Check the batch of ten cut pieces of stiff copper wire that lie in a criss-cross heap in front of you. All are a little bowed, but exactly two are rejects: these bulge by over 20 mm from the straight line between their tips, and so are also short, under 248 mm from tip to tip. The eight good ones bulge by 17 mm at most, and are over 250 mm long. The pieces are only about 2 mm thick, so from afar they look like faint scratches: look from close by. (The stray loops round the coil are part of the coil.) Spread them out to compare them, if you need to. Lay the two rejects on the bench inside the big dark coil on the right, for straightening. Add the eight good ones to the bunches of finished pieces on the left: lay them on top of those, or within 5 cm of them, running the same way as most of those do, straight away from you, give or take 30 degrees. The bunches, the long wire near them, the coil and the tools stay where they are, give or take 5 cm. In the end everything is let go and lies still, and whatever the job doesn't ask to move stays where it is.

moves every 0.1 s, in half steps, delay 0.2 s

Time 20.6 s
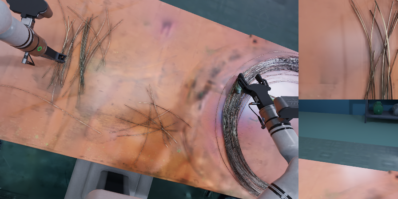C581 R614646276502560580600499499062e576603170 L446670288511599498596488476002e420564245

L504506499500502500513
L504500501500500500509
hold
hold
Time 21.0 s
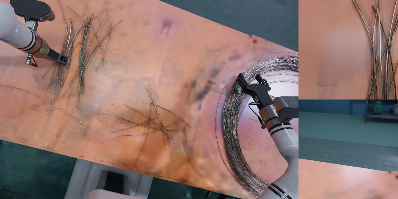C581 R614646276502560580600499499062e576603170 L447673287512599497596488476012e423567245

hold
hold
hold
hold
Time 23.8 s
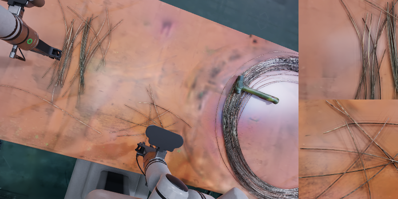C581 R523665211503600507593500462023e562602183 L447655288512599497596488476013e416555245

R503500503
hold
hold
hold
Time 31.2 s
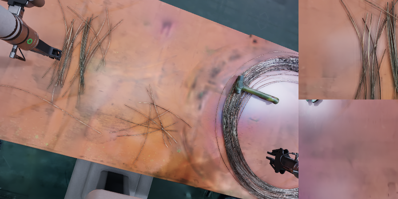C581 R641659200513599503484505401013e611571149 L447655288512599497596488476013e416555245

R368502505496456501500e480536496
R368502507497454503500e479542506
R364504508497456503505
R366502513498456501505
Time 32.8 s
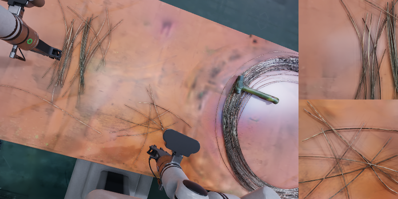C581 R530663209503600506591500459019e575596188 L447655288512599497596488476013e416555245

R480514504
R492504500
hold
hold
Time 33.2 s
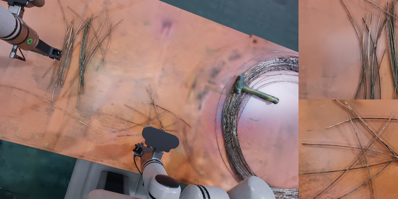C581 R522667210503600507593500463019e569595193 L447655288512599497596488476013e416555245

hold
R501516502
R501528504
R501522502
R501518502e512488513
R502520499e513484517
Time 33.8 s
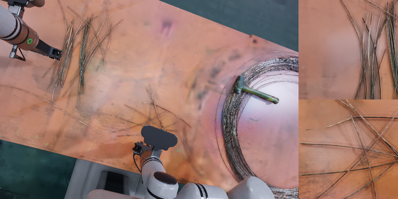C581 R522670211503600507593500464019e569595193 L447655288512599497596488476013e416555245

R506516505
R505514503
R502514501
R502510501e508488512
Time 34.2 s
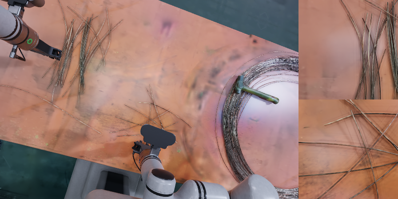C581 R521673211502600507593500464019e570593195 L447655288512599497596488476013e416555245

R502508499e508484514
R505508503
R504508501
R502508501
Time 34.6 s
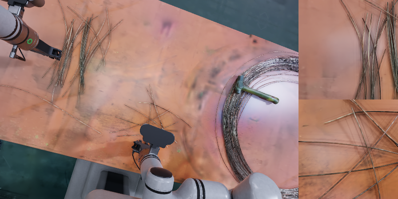C581 R521676211502600507593500464019e571592196 L447655288512599497596488476013e416555245

R502504501
R502504501e505490509
R502504501e505490509
R502504501
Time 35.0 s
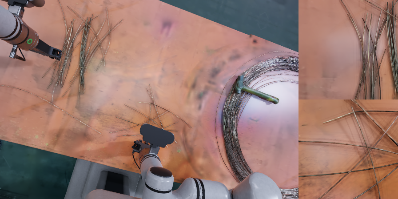C581 R521676211502600507593500464018e571591196 L447655288512599497596488476013e416555245

R504502501
R502502501
R502502501
R504502501
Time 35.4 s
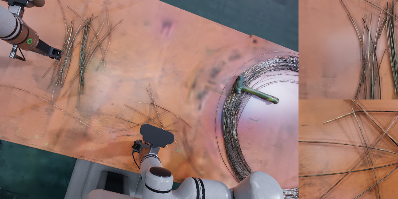C581 R521676211502600507593500464018e571591197 L447655288512599497596488476013e416555245

R504502501
R502502501
R502502501
R504502501
R502502501
R502504501498502501490
R504506501498502501490
R504504501500502500494
hold
R502500499500500500494
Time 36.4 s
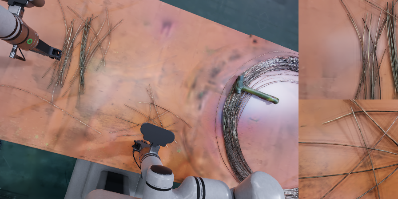C581 R521677211502600506593500463007e571590197 L447655288512599497596488476013e416555245

R501500498500500500494
hold
hold
hold
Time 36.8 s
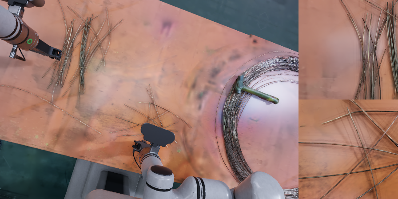C581 R522677211502600507593500463002e571590197 L447655288512599497596488476013e416555245

R500486500
R500470500
R501444502e503470530
R502424501e503462537
R504450505
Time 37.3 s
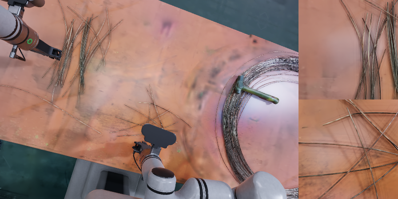C581 R521672211502600506593501462002e572589198 L447655288512599497596488476013e416555245

R503488503
hold
hold
hold
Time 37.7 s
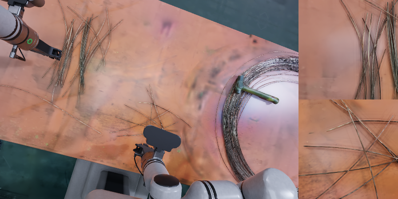C581 R522664211502600506593501463002e573585201 L447655288512599497596488476013e416555245

R533498498500510500500
R565498495500522500500
R608500490501534498500
R632498487501542498500
R646500485501546498500
R646500485501548498500e598480389
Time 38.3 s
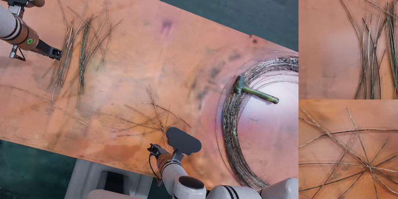C581 R537664210503600507585501447002e585584194 L447655288512599497596488476013e416555245

R647498482501548498500e581474381
R646500479501548498500
R646500477501548498500
R644498479501546498500
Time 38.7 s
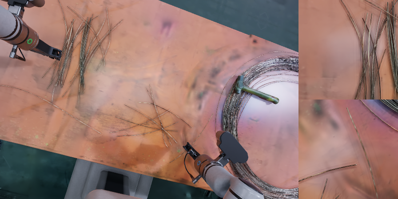C581 R566663208506600507563502422002e604579174 L447655288512599497596488476013e416555245

R644498477499546498500
R642498478499548498500e513470425
R642496478501548498500e504482438
R635500476502546499500
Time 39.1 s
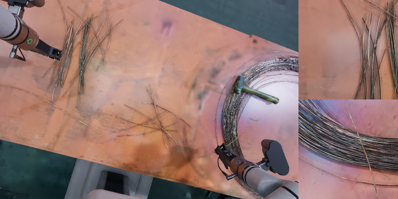C581 R595663205509599506534502406001e612569156 L447655288512599497596488476013e416555245

R635498478502546499500
R637496482502546499500
R635496484502546499500
R633496489504546499500
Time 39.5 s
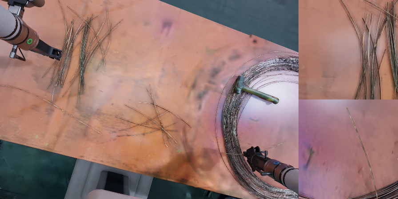C581 R625662201512599503501503400001e613565149 L447655288512599497596488476013e416555245

R620512495504542499500e497522547
R608530497504538499500e490532572
R551552503502520501500
R514560512
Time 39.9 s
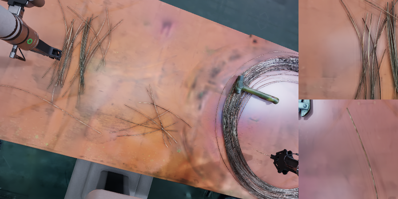C581 R654664196514599500469504405001e613566154 L447655288512599497596488476013e416555245

R495550512
R494534506
R497516505501500502514
R497506503500500500513
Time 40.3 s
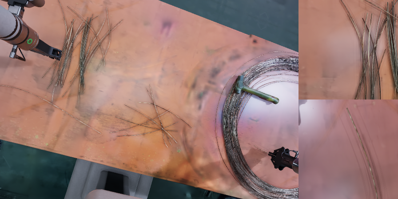C581 R658674197513599500463505407001e611571163 L447655288512599497596488476013e416555245

R498500507500500500509
hold
hold
R497502503
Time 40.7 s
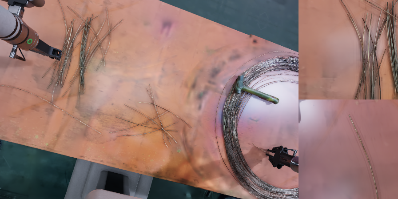C581 R658675197513599500463505407013e610572165 L447655288512599497596488476013e416555245

hold
hold
hold
hold
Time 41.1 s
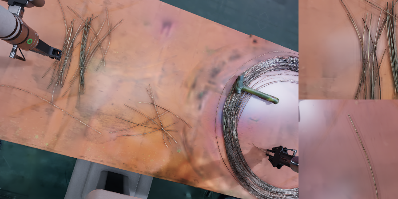C581 R658675197513599500463505407013e610572165 L447655288512599497596488476013e416555245

hold
R499480498 L515500489500512500500
R499460498 L533502479502526499500
R506434492 L555502467502542501500
R507420489 L567504459505552503500
R510434493 L578504453504556501500
R508454491 L576504454504556501500
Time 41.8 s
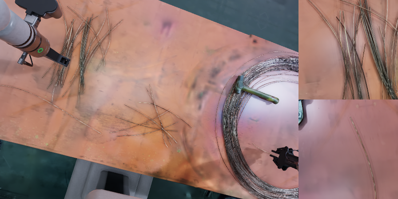C581 R657666198512599500464505407013e612568161 L455656282510599496588489455013e417555246

R502478493 L578504455504556501500
R505492494 L580504453504558501500
R503498495 L579504451504558501500
R501498496 L579506451504558501500
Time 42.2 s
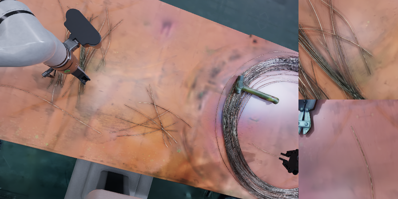C581 R658658198513599500464505407013e614564158 L470657272507600495563492423013e424556248

R501498496 L579506451504558501500e561522509
R503500495 L580504448504558501500e567522507
L580506446503556503500
L580506448503558503500
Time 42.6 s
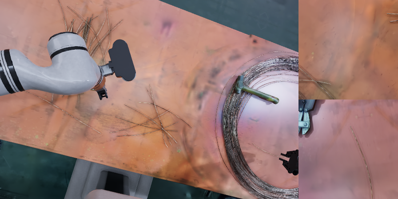C581 R658658197513599500464505407013e614563158 L486658262505600496525495403013e435558250

L580506448504558501500
L578506447504556501500
L577508450502558501500
L577510450503558503500
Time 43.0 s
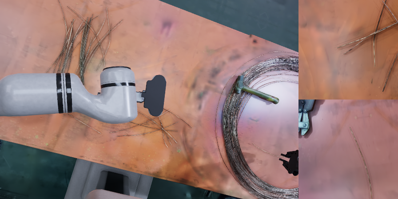C581 R658658197513599500463505407013e614563158 L502659252502600498484498401013e451560250

L567520452502540501500
L561528454502526499500e563530468
L545530468502512501500e546530471
L531526472
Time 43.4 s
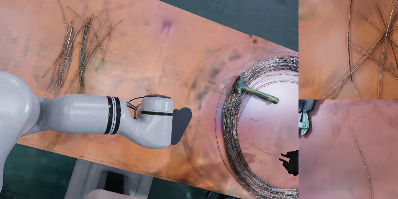C581 R658658197513599500463505407013e614563158 L517662243500600499452500413013e466562246

L514514485
L506504494
hold
hold
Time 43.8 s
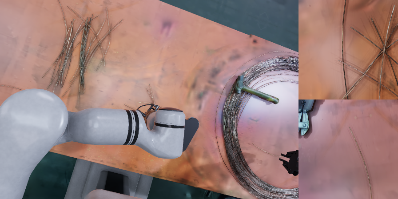C581 R658658197513599500463505407013e614563158 L522666238500600500448500414013e472566242

L502518501499502498500
L502534501
L497532497
L498526494
L499522498
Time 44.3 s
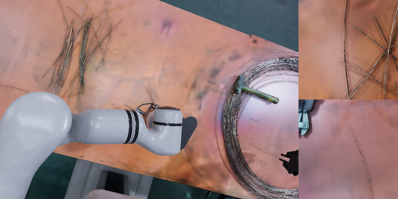C581 R658658197513599500463505407013e614563158 L522670239500600500448500415013e472568241

L499518498
L499516496
L499516496
L499512498
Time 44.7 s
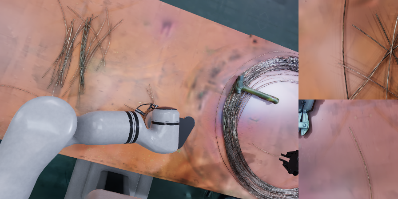C581 R658658197513599500463505407013e614563158 L522674239501600500448500415013e473570240

L499510498
L498510499e506494500
L498510499e506492500
L502506499
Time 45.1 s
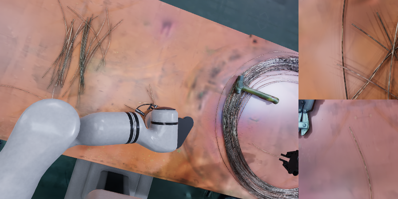C581 R658658197513599500463505407013e614563158 L522676239500600500448500415013e474571239

L502506499
L502504499
L500504500
L500504500
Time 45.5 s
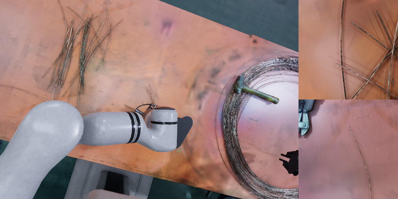C581 R658658197513599500463505407013e614563158 L522676238500600500448500415012e474571239

L502504499
L502504499
L500504500
L500504500
L502504499
L502504499
L500504500
L500504500
L502504499
L502506499
L500506500
L500506500
L502506499
L502506499500500500488
L502506499500500500488
L502504501
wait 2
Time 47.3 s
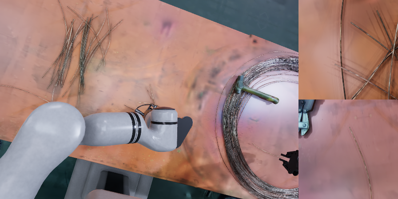C581 R658658197513599500463505407013e614563158 L522677238500600499448499414002e475571239

hold
L501490502
L501478502
L499454502
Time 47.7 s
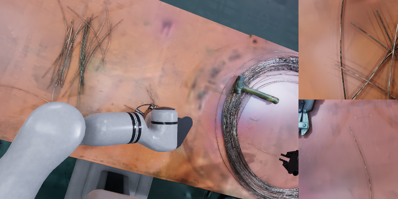C581 R658658197513599500463505407013e614563158 L522677238500600499448500415002e475570239

L499438502
L498460507
L496488507
hold
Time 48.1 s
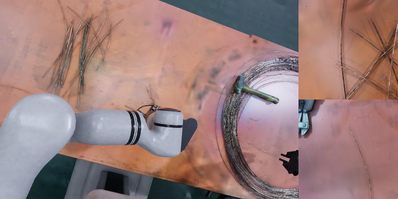C581 R658658197513599500463505407013e614563158 L523668238500600499448500415002e473566242

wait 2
L481498512500488500500
L465498521500476500500
L441498541500460500500
L427496549500448500500
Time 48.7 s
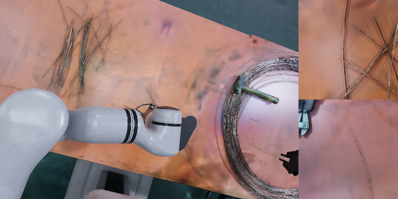C581 R658658197513599500463505407013e614563158 L520667239501600499453500412002e470565243

L419496558501444502500
L419496556500444500500
L419496556500444500500
L419496556502444499500
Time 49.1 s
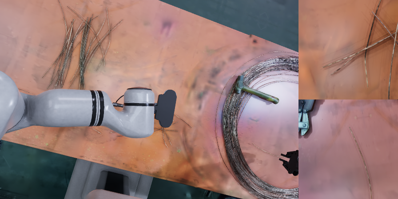C581 R658658197513599500463505407013e614563158 L506667248500600499489499401002e457564248

L420496554502444499500
L420496554500444500500e427506495
L420496554500442500500e431508492
L413498551501442502500
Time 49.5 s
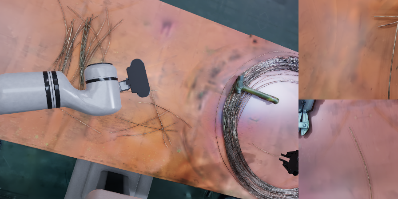C581 R658658197513599500463505407013e614563158 L490666259501600500530500405002e442563250

L413496551501444502500
L418496552500444500500
L417496550500442500500
L419496550500442500500
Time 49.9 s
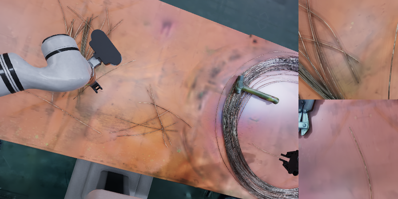C581 R658658197513599500463505407013e614563158 L473665270500600500566500425002e429563248

L421496549500444500500
L421498549500444500500
L432508544500446500500
L443518534500448500500
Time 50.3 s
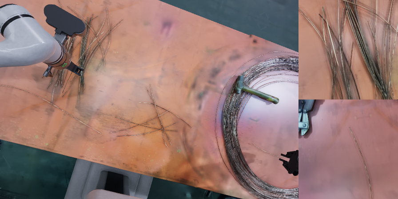C581 R658658197513599500463505407013e614563158 L457664281500600500591500459002e422562246

L467534521499470498500
L483546512499492498500e517538493
L496540501
L501532496
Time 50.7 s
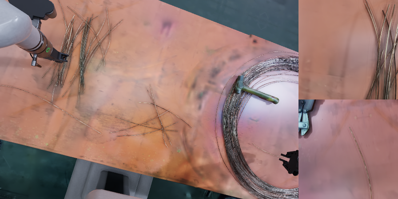C581 R658658197513599500463505407013e614563158 L446668288500600501599501486002e422564245

L503516497500500500514
L502504499500502500513
L500500500500502500509
hold
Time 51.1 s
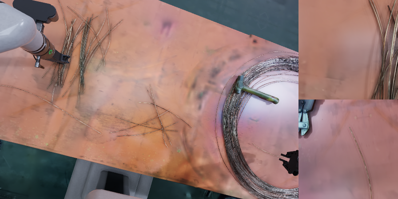C581 R658658197513599500463505407013e614563158 L445673288500600501599500486008e424568244

hold
hold
hold
hold
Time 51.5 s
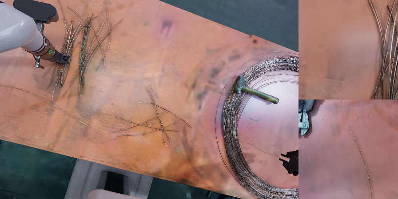C581 R658658197513599500463505407013e614563158 L445673288500600501599500486013e424568244

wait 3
L500478500
L500456500
L514432485500508500500
L532418467500518500500
L555448441500536500500
L573482424502550501500
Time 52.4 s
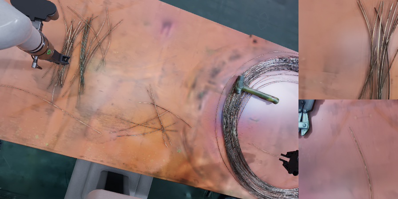C581 R658658197513599500463505407013e614563158 L449663284500600500598500481013e420563245

L588500411500554500500
L589500414500552500500
L590502412500552500500e545528509
L594502409500554500500e557534510
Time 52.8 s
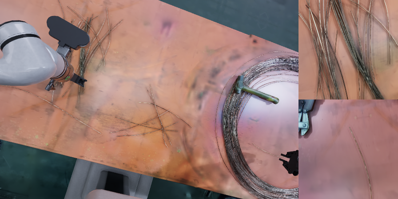C581 R658658197513599500463505407013e614563158 L465659268500600500586500449013e420561245

L595504406500554500500
L597504406500554500500
L595504408499554498500
L597504406499554498500
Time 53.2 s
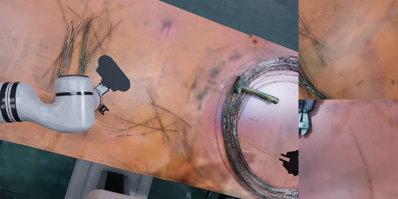C581 R658658197513599500463505407013e614563158 L483660249500600500561500421013e432566247

L582516419500542500500
L572530428500530500500
L548530452500514500500
L533524465
